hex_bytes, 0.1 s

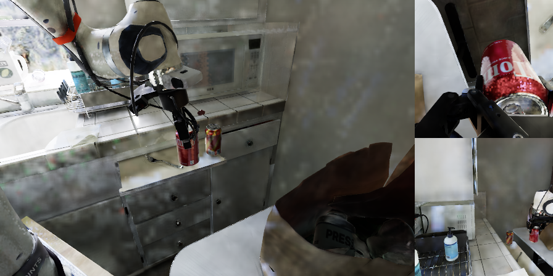R -73 303 522, 16 99 4, -19 -1 98, 62. Camera 576, -2 50 87, 100 3 0

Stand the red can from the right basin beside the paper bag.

7B576E85880680382249A
